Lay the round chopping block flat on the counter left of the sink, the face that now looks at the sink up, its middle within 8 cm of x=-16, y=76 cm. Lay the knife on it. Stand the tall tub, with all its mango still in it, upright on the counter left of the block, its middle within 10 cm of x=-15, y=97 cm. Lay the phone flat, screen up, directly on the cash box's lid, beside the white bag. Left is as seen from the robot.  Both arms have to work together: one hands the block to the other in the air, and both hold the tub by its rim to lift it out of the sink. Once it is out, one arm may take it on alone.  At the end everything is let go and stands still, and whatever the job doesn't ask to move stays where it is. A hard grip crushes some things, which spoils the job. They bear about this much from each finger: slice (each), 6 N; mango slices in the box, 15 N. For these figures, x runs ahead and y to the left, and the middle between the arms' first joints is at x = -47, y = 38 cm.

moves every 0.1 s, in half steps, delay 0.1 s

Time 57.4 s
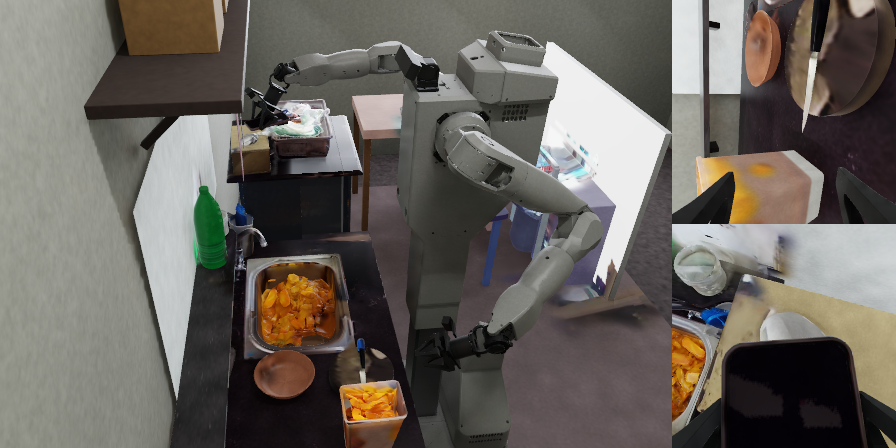C535 R428738757449582473455501589077e557696810 L565814537412546508547587516063e683753608

R449492526
R452490528
R452488526
R449488526
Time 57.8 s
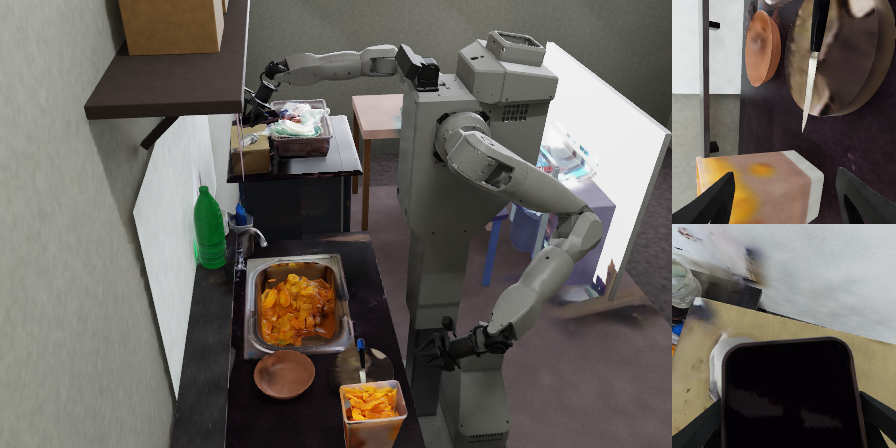C535 R418739764448582475457500590077e550699807 L565814537412546508547587516063e683753608

R452488530
R452498526
R449506522
R457500523
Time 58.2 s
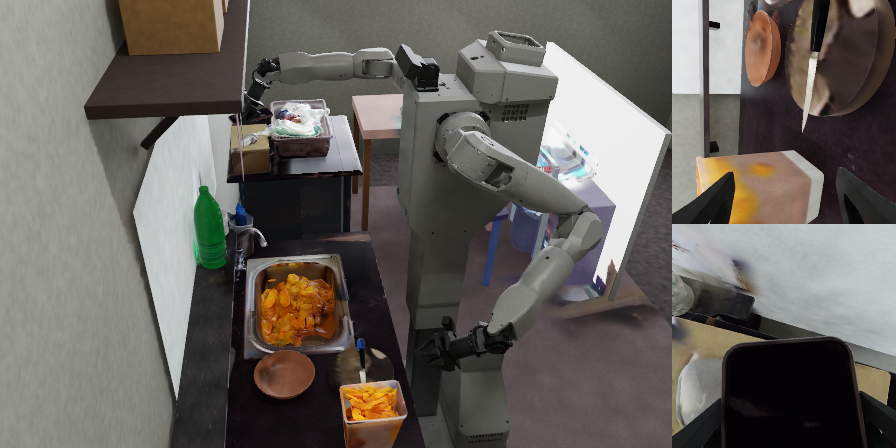C535 R409739771448582474457501590077e544701804 L565814537412546508547587516063e683753608

R473514509
R484526498e490496497
R487524505e494492499
R494516503
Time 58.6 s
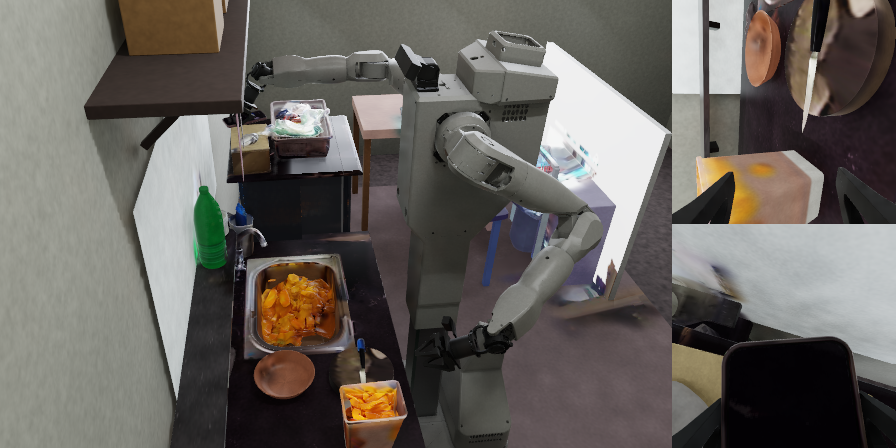C535 R404745774448582475457501590077e539702802 L565814537412546508547587516063e683753608

R490500497495502505490
R492504497497500506490
R500510498
R502514498
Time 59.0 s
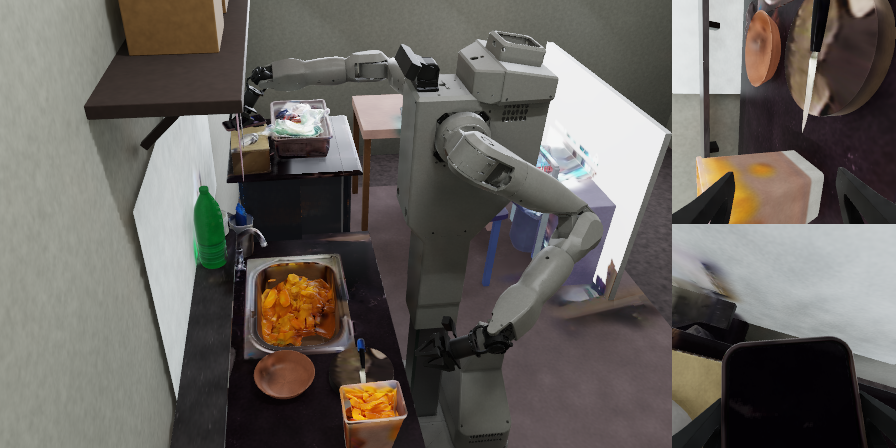C535 R402748774447581475458500591077e539702802 L565814537412546508547587516063e683753608

R500514498
R498508496
R498510498
R500512496
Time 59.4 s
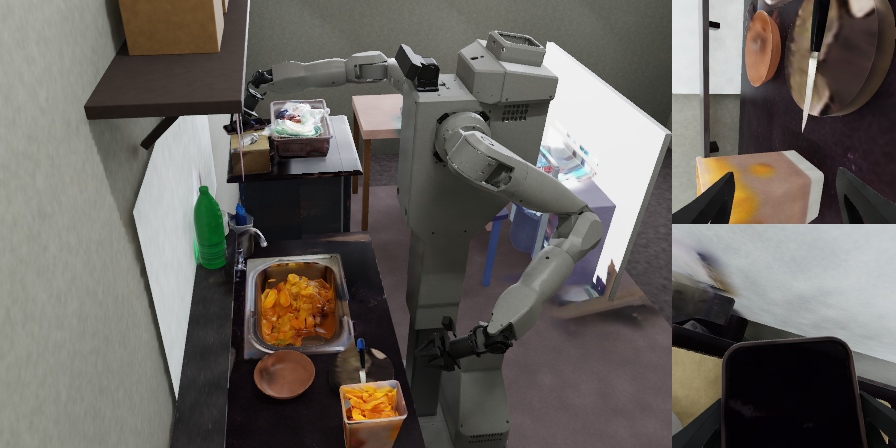C535 R403751774447581475457500590077e539703802 L565814537412546508547587516063e683753608

R500512498e500492502
R500506498e500488502
R498496500
R498494498
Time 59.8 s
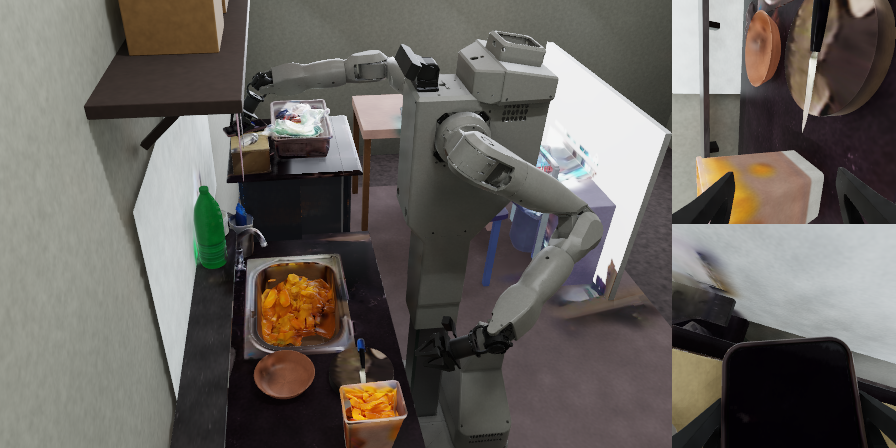C535 R402753774447581475457500590077e539702802 L565814537412546508547587516063e683753608

hold
hold
R500498500498502500514
R500500500498500500514
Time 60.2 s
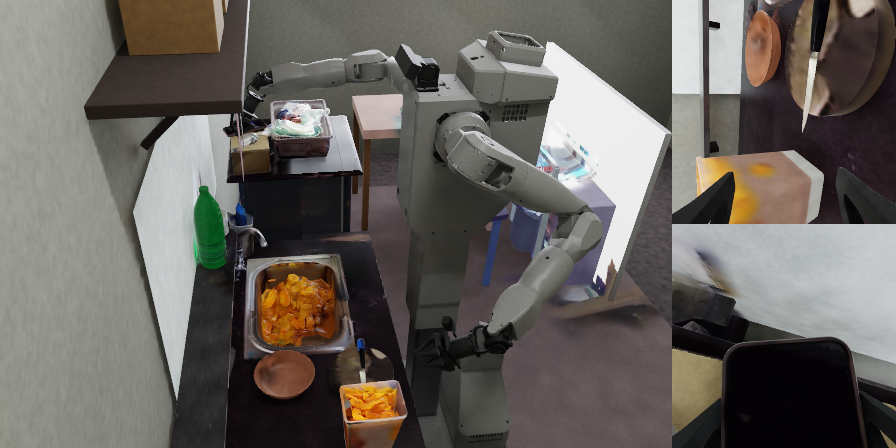C535 R402753774447581475457500590077e539702802 L565814537412546508547587516063e683753608

R502500500500500500513
hold
hold
hold
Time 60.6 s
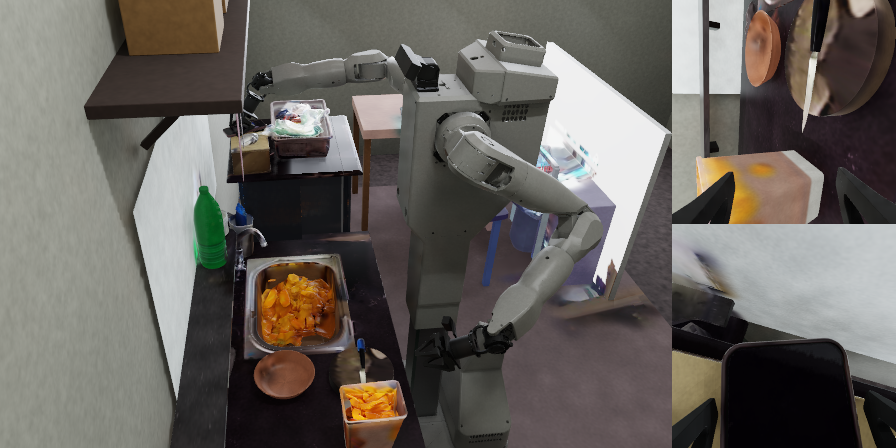C535 R402753774446580475458500591088e539702802 L565814537412546508547587516063e683753608

hold
R500490498
R500478498
R502462498
R504446498
R516438498
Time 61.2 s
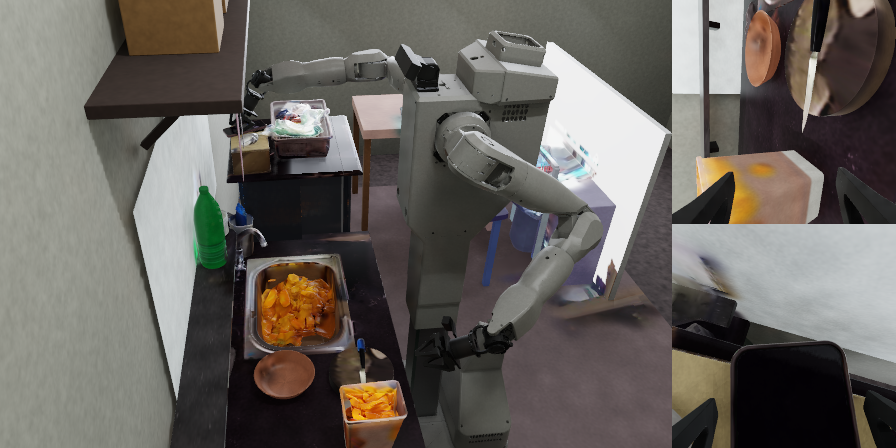C535 R403749773447581475458501591088e539701802 L565814537412546508547587516063e683753608

R526438499
R535442496
R539446497
R541446495
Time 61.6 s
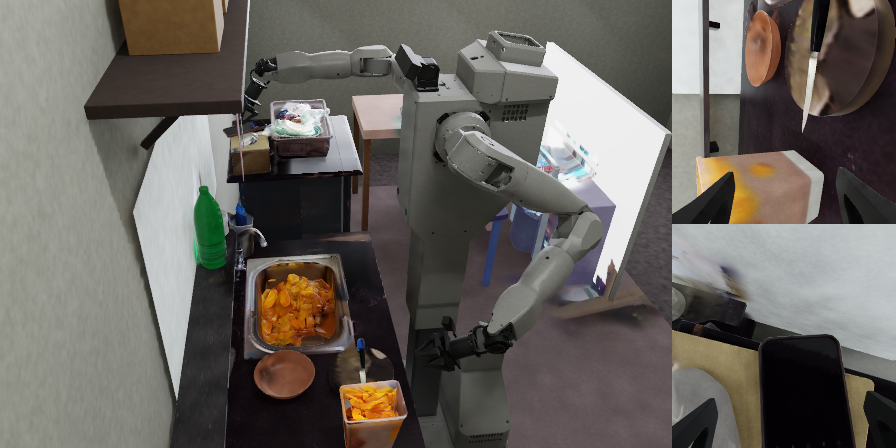C535 R408738772447581474458501591088e544698805 L565814537412546508547587516063e683753608

R541446497
R524466501
R508484503
hold
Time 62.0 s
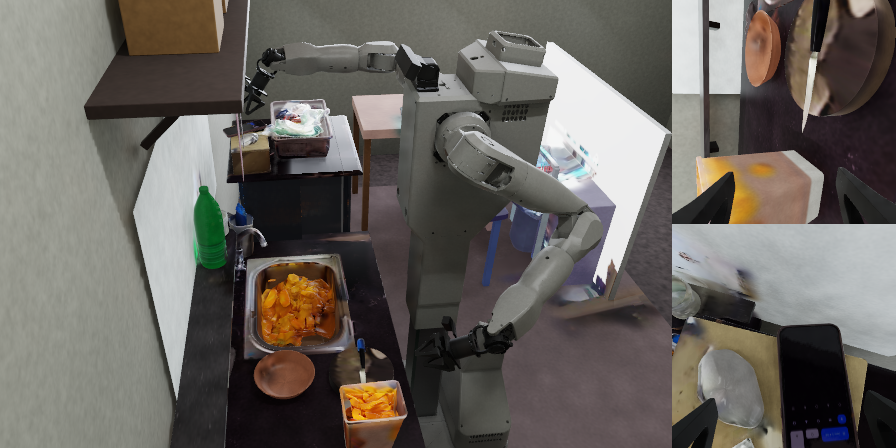C535 R414728771446580474458500591088e549695807 L565814537412546508547587516063e683753608

R502508498
R500504498
hold
hold
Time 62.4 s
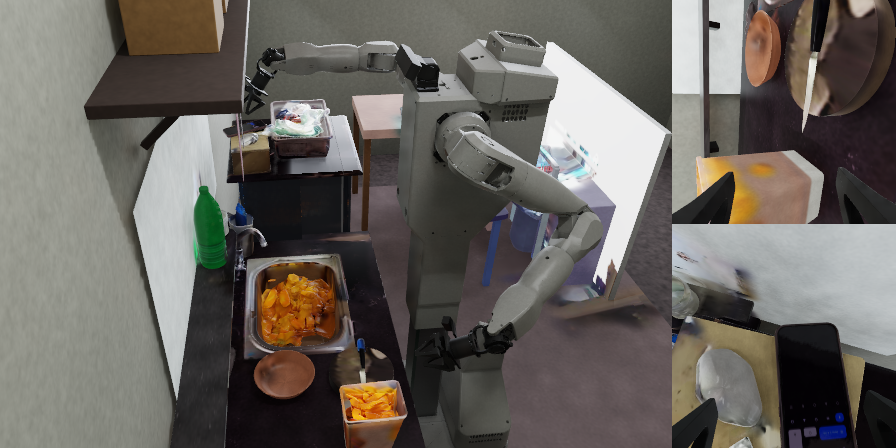C535 R414728772446580475458500591088e549695807 L565814537412546508547587516063e683753608

hold
hold
hold
hold
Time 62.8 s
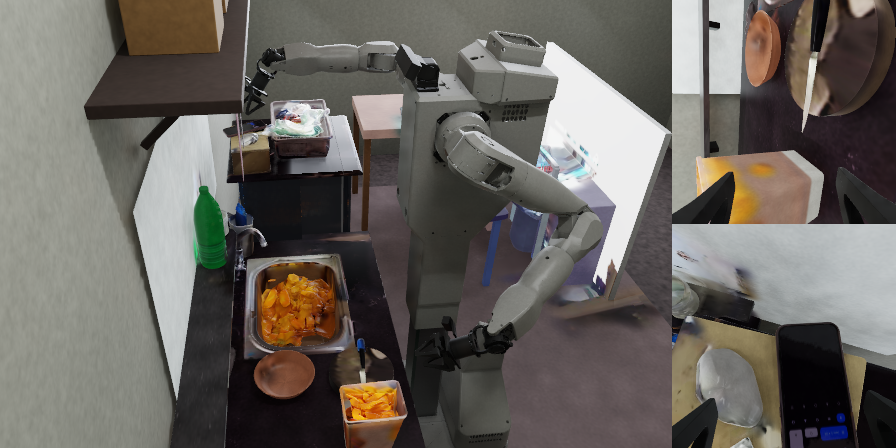C535 R414729771446580475458500591088e549695807 L565814537412546508547587516063e683753608

hold
hold
hold
hold
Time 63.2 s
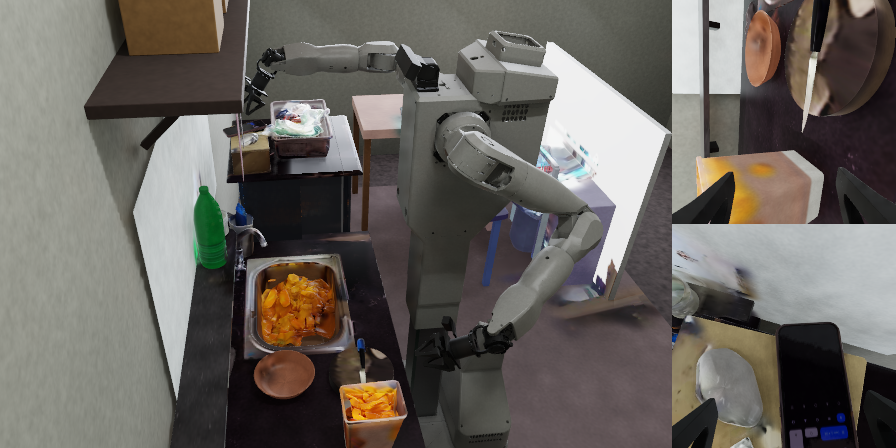C535 R414729771446580475458500591088e549695807 L565814537412546508547587516063e683753608

hold
hold
hold
hold
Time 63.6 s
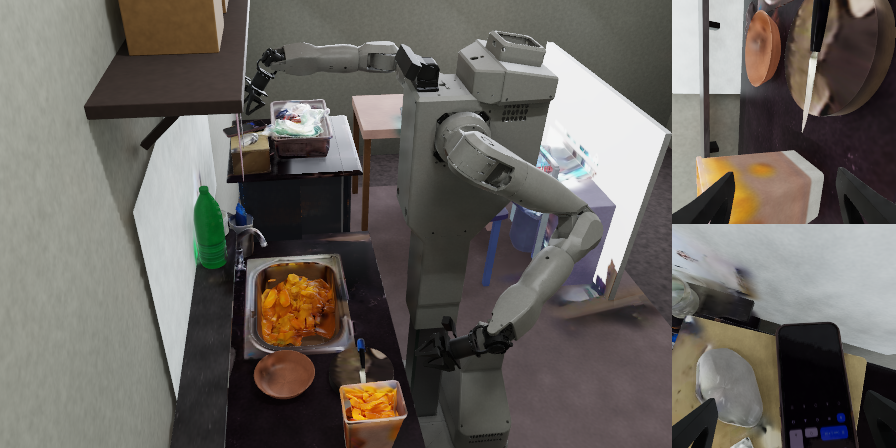C535 R414729771446580475458500591088e549695807 L565814537412546508547587516063e683753608

done
